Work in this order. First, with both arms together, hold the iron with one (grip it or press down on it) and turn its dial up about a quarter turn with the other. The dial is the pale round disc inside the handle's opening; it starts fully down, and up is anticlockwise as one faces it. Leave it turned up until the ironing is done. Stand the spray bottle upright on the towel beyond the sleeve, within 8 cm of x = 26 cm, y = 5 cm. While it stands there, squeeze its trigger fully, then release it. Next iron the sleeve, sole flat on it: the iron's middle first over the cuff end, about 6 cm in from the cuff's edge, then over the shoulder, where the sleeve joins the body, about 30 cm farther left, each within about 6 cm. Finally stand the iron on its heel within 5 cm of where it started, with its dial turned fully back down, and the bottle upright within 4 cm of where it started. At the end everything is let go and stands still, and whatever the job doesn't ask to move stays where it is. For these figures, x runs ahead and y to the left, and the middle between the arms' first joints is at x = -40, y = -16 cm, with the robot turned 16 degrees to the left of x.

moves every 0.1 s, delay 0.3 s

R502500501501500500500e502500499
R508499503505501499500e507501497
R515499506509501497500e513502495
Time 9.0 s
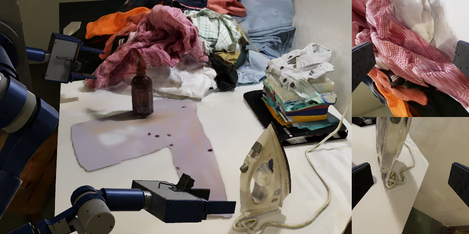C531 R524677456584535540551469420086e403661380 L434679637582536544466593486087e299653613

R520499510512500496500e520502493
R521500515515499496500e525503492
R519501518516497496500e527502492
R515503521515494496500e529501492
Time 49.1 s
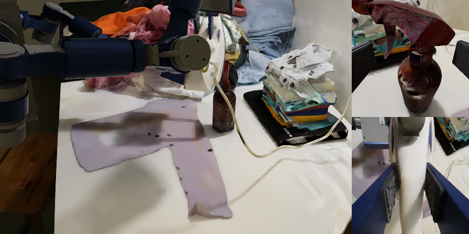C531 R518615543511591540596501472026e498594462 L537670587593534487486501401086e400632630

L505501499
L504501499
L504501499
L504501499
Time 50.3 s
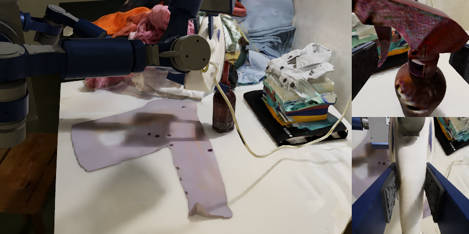C531 R518615543511591540596501472026e498594462 L541671585593534485484501401072e403633626

L500500497500500500482
L500500497500500500489
L500500499500500500466
L500500499500500500466
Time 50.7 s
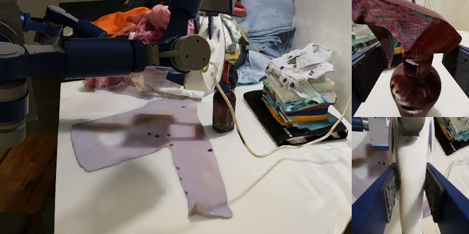C531 R518615543511591540596501472026e498594462 L540671584593534485484500401061e403633626

L500500500500500500466
hold
hold
hold
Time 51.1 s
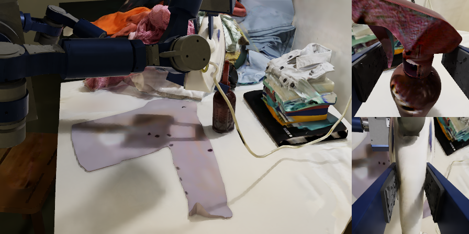C531 R518615543511591540596501472026e498594462 L540671584593534485484501401060e403633626

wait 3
L500500500500500500514
hold
L500500500500500500496
L500500500500500500487
L500500500500500500495
hold
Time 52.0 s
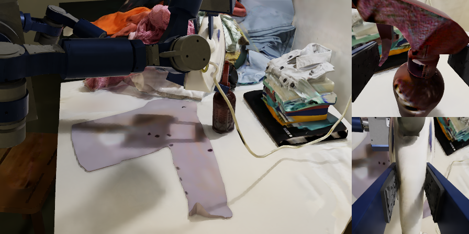C531 R518615543511591540596501472026e498594462 L540671584593534485484501401068e403633626

hold
hold
L500500502500500500508
L500500504500500500508
L501500505500500500517
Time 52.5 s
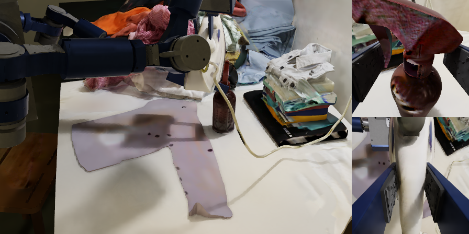C531 R518615543511591540596501472026e498594462 L540671584593534485484501401064e403633626

L501500505500500500514
L499499503500500500505
L497498502
L492496502
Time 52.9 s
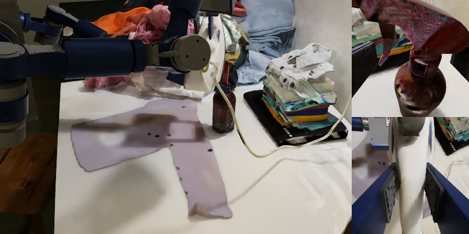C531 R518615543511591540596501472026e498594462 L541671585593534485484501401085e403633626

L488495503
L487495504
L488494504
L492496503
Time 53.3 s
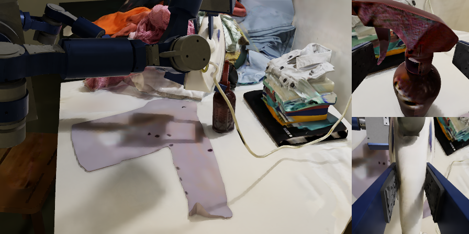C531 R518615543511591540596501472026e498594462 L537670585593534484483500401085e401632629

L483486504
L470475505
L475473507500499500483
L484477506500499500483
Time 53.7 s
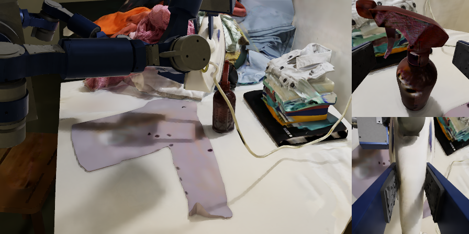C531 R518615543511591540596501472026e498594462 L531667585593534484483500402085e398629635

L488477504500500500467
L489477504500500500472
L495486503500499500488
L499495501
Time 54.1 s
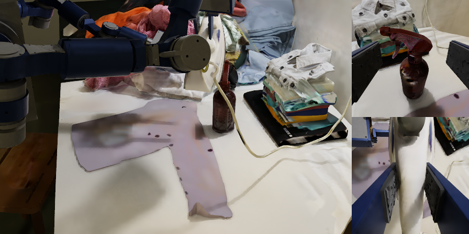C531 R518615543511591540596501472026e498594462 L523656587593534484483500401055e393622642

hold
hold
hold
L500505500500500502500e501498500
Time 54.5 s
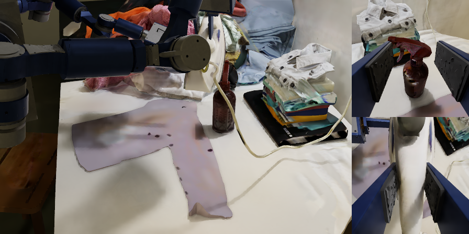C531 R518615543511591540596501472026e498594462 L522652589593534485484500401044e393619644

L497518500500500506500e504494500
L493534501499499511500e507488499
L489548504499498515500e510483498
L484556511500496518500e512479497
L478560520501494520500e513477496
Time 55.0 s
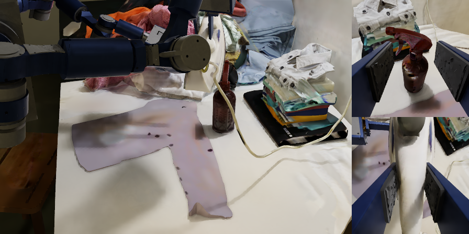C531 R518615543511591540596501472026e498594462 L520661589590542486485498401044e395616644

L473558529501491520500e513475496
L470553536502490519500e512475496
L470544540503489518500e510477495
L472534538502489515500e508481496
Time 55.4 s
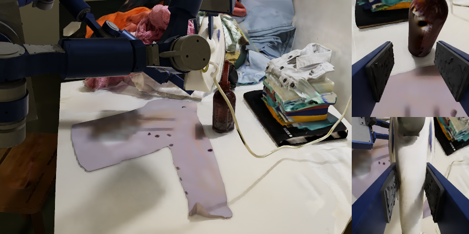C531 R518615543511591540596501472026e498594462 L511686597575566493495496400044e399607643

L477524531502491511500e505485497
L486513520501495506500e503491498
L495504508e501496499
L500500502
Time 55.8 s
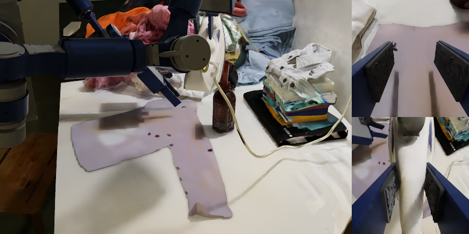C531 R518615543511591540596501472026e498594462 L499702612558581506511499401044e403600641

hold
hold
hold
R508519489496499499490e504508493
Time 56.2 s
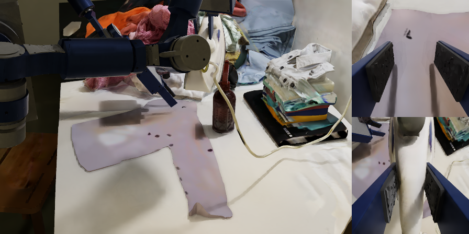C531 R518615543511591540596501472026e498595462 L498702614557582507512500401044e403598641

R522568457486493499490e515532471
R527621417476486500490e521557446
R515584440483491501490e513540461
R501588427481489504490e507539456
R500500500500500500490
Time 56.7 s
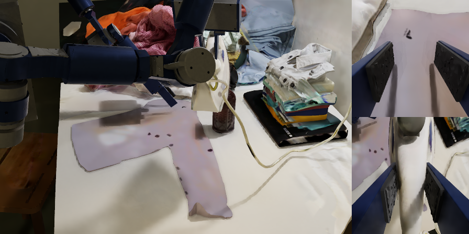C531 R525641526508597525599495484026e502604453 L498702614557582507512500401044e403598641

R500500500500500500490
R501468530508500498490
R500480518505500498490
Re500499501
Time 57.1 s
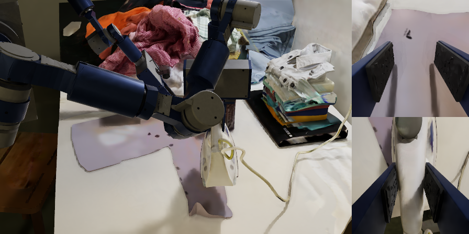C531 R525662508503600509600497493026e504616441 L498702614557582507512500401044e403598641

hold
hold
hold
R500504496498499501490 L500501501500500500495
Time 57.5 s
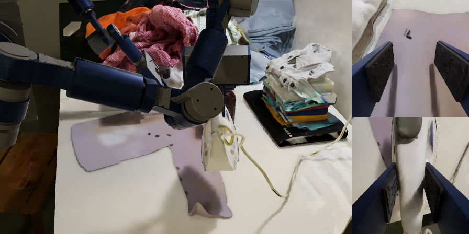C531 R525656514506599514600495493026e504613443 L498702614557582507512500401044e403598641

R499509491497498502490 L499502500500500500495
R498510489497498502490 L500502500
R497510490498499502490
R498510490498499501490 L500502500
R498511489497498501490 L500502500
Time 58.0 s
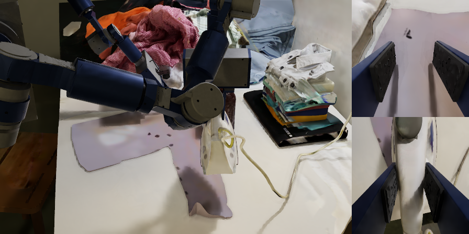C531 R524659512503599511600497495026e504614442 L498703614557582507512500401040e403598641

R498511489497498502490 L500503500
R499507493
R499507493498499501490 L500501500500500500495
R498509491498499501490 L500502500500500500495
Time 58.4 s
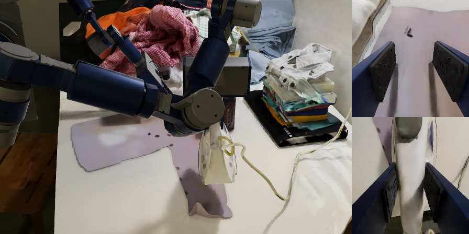C531 R524663508501600508600499497026e505616440 L498704615557582507512500401040e403599641

R498510489498498502490 L500502500
R498510489497498502490 L500502500
R498510490497499502490 L500502500
R498510490498499502490 L500502500
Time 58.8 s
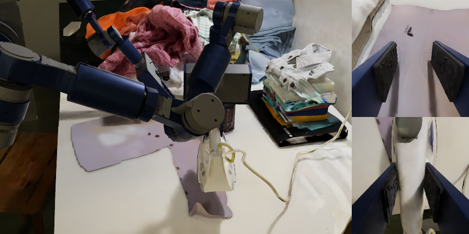C531 R523666504499600506600501499026e505618438 L498704615557582507512500401036e403599641

R498510489498498502490 L500502500
R498507492
R498507492498499501490 L500502500500500500494
R498509491497499501490 L500502500500500500494
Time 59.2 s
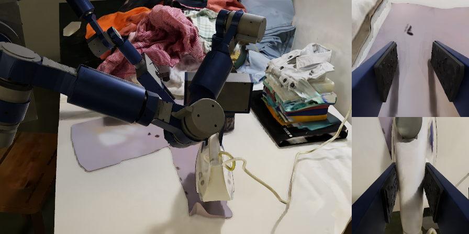C531 R523670501497600503600503500026e505619437 L498705615557582507512500401036e403600641

R498510490497499501490 L500502500
R498510489497499502490 L500502500
R498511489497498502490 L500502500
R498510490498498502490 L500502500
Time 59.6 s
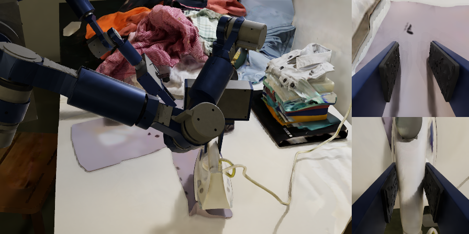C531 R522674497495600499600505502026e504621435 L498706615557582507512501401031e403601640

R498509490498499502490 L500502500
R499507492
R499507498497499500490 L500502500500500500495
R499509502495499500490 L500502500500500500495
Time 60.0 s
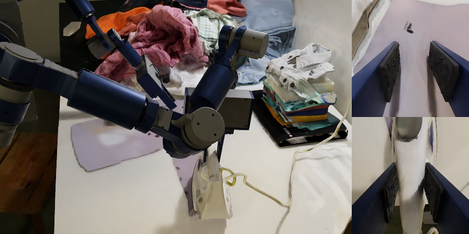C531 R521677493493600496600508504026e504622433 L498707615557582507512501401031e403601640

R499509504495500500490 L500502500
R499507503496500499490 L500502500
R499506502497499499490 L499502500
R499506502497500500490
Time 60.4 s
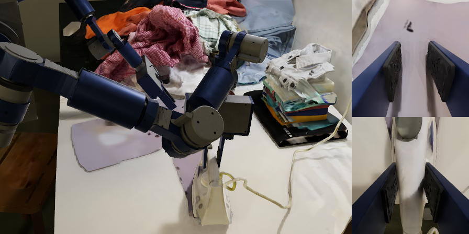C531 R521681492492599490600508503026e504622436 L498707615557582507512501401027e403602640

R500505503497500500490 L500501500
R499505503497500500490 L500501500
R499504501497500500490 L500502500
R500504501
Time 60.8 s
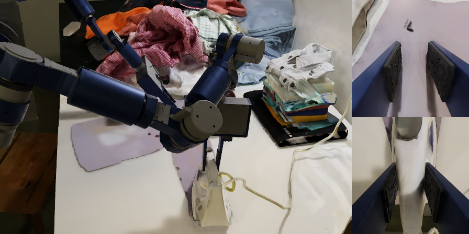C531 R521684494493599486600508503026e503622439 L498708615557582507512501401027e403602640

R500502501
R499502501497499500490 L500501500500500500495
R499503501496499500490 L500502500500500500495
R499503502496500500490 L500502500
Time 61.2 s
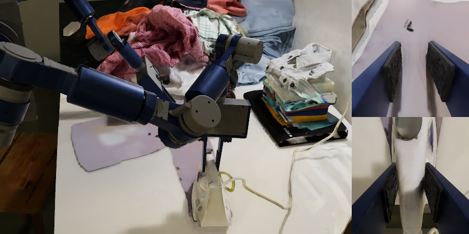C531 R521685494493598484600508503026e502621443 L498708615557582507512501401027e403603640

R500503501496500500490 L500502500
R500503501496500500490 L500502500
R499503501496500499490 L500502500
R499503502496500499490 L500502500
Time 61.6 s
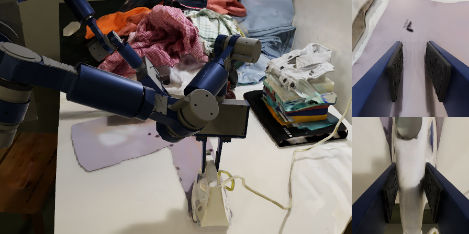C531 R521686495493597478600508503026e501620447 L498708615557582507512501401024e403603640

R499503502496499500490 L499503500
R500503502496499500490 L499503500
R500502501 L499502500
hold
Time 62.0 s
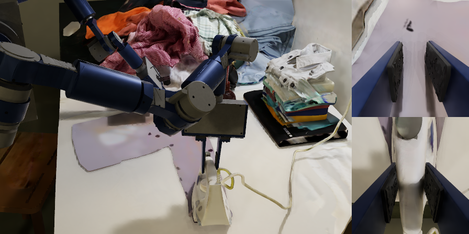C531 R521687496494596473600507503026e500619451 L499708615558581507512501401024e403603640

hold
hold
R499500506502501500504
R497500512505501500500
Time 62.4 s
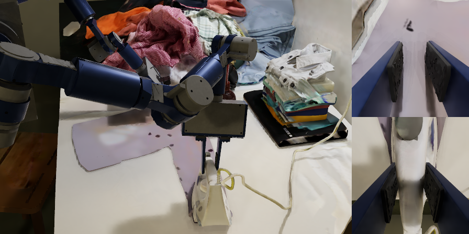C531 R521688496494595470600507503026e499618453 L499708615558581507512501401024e403604640

R497500514505500500500
R497501514505500501500
R497500515505500501500
R497500515505500500500
R497500516505500500500
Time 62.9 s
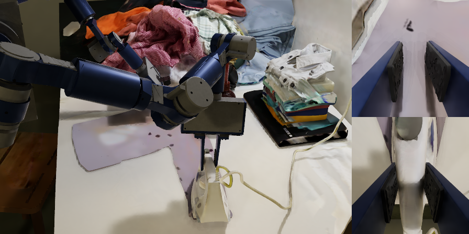C531 R520688501494597476600507503026e498618453 L499708615558581507512501401024e403604640

R497500514505500501500
R497500514505500501500
R497500515504500500500
R497500515504500500500
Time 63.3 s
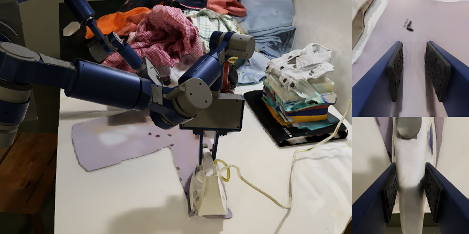C531 R519688507494598483600507503026e498619454 L499708615558581507512501401024e403604640

R496501515504500500500
R497501514504500500500
R497500514504500501500
R497500514504500501500
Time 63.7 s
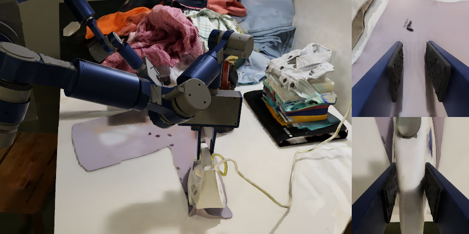C531 R518688512494599489600507503026e497619456 L499708615558581507512501401024e403604640

R497500515503500500500
R497500515503500500500
R496500515504500500500
R497500514504500500500
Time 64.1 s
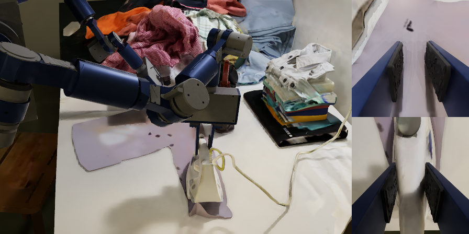C531 R517688519493600494600507503026e496619457 L499708615558581507512501401024e403604640

R497500514504500501500
R497500515504500501500
R496500515504500500500
R496500515504500500500
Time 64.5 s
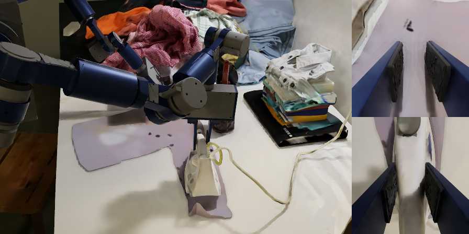C531 R516688525493600500600507503026e495619459 L499708615558581507512501401024e403604640

R497500514504500500500
R497500514504500501500
R497500514504500501500
R497500515504500500500
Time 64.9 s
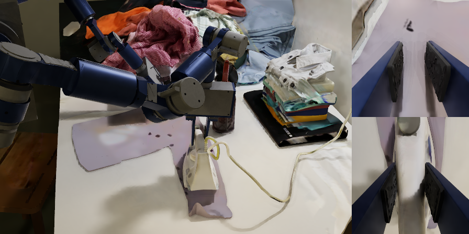C531 R515688530493600505600507503026e494620461 L499708615558581507512501401023e403604640

R497500515504500500500
R497500515504500500500
R497500514503500500500
R496500514503500501500
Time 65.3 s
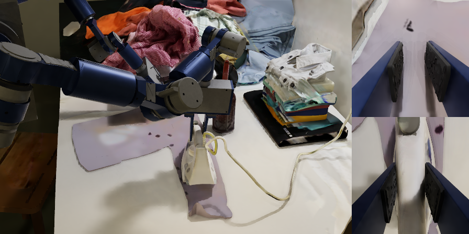C531 R514688537493599511600507503026e493620463 L499708615558581507512501401023e403604640

R497500515504500501500
R497500515504500500500
R497500515504500500500
R497500514504501500500
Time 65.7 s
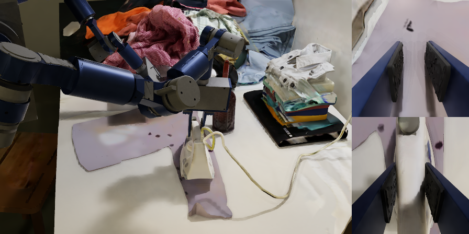C531 R513689543492598516600507503026e491620465 L499708615558581507512501401023e403604640

R497500514504500500500
R496500515504500500500
R496500515504500501500
R497500514504500501500
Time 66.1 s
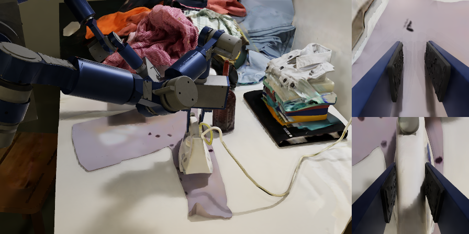C531 R512689549493597522600507503026e490620466 L499708615558581507512501401023e403604640

R497499514503500500500
R498500509
R498499508502500500500e496504503
R498500509503501500500e496505503
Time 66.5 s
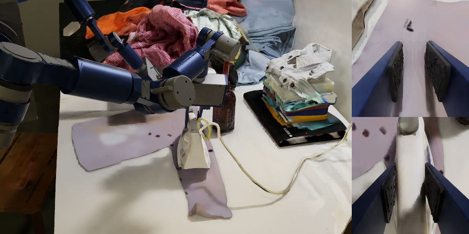C531 R511689555492596527600507503026e488620468 L499708615558581507512501401023e403604640

R498500510503500500500
R498500509503500501500
R498500509
R498500508502500500500
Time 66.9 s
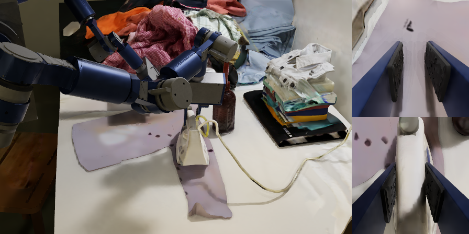C531 R510689558493595530600507503026e487620470 L499708615558581507512501401023e403604640

R498499507
R498500506502500500500
R499499506
R499499505
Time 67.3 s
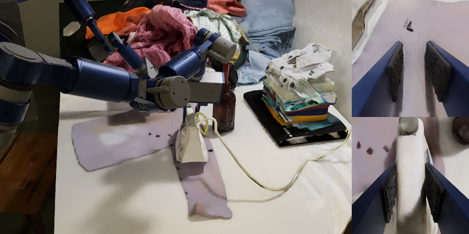C531 R510689561492594533600507503026e486620471 L499708615558581507512501401023e403604640

R498500505501500500500
R499500505
R499500505502500501500
R499499505
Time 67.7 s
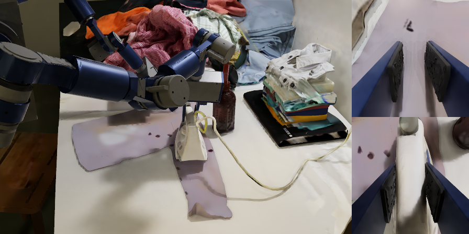C531 R509689563493594534600507503026e485620472 L499708615558581507512501401023e403604640

R499500505
R499500505501500500500
R498499505e498504500
R499500505502500500500
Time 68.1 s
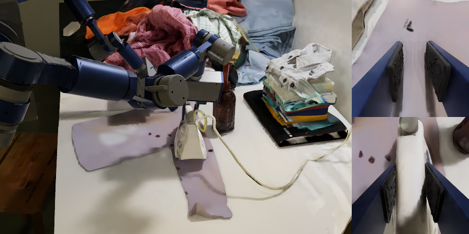C531 R509689565492593536600507503026e485620472 L499708615558581507512501401023e403604640

R499500505
R499500503
hold
hold
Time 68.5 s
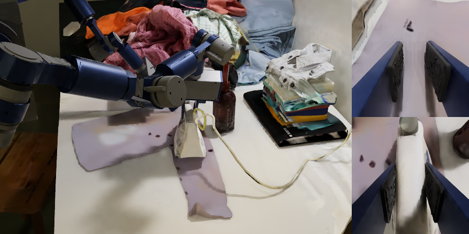C531 R509689567492592538600507503026e484620473 L499708615558581507512501401023e403604640

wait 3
R500500500500500500490 L498496500500500500505
L497490500500500500505
R500498499502500500490 L497487500500500500508
R500496497504500500490 L497487500500500500506
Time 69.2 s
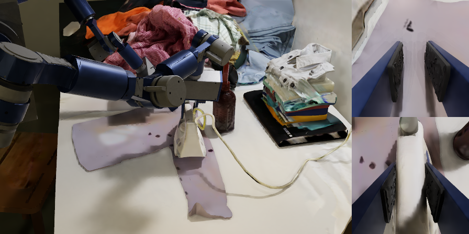C531 R509689567492592538600507503026e484620473 L499708615558581507512501401024e403603640

R501493492509501501490 L498486501501500500509
R502489489513501501490 L498486500501500500507
R503486487514501501490 L498486500500500500508
R502485486513500501490 L498486501500499500506
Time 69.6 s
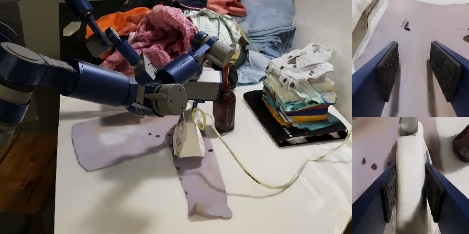C531 R508687567491589545600507504026e485627467 L496703613557582507512500401038e402599642

R501481487513500501490 L498486501500499500509
R502477488512501501490 L498486500500500500507
R501480492508501501490 L498486500500500500509
R501484496504500501490 L498486500500500500506
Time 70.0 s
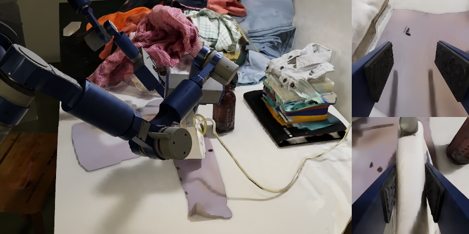C531 R509680561491578561600508505026e487640453 L495698613557582507512500401050e401594642

R500491499 L499492501
R501496500 L500498501
hold
hold
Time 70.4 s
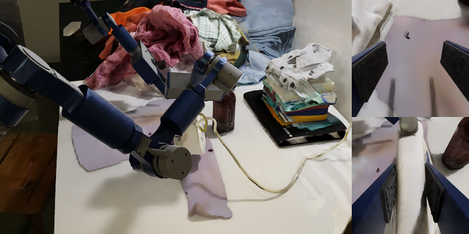C531 R509674559490573567599509505026e488643447 L495692613557582507512500401058e401591643

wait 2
R501493500500501499490e500499500
R502474498501503499490e502497502
R505452495503506499490e503494504
R507436491504510498490e504492505
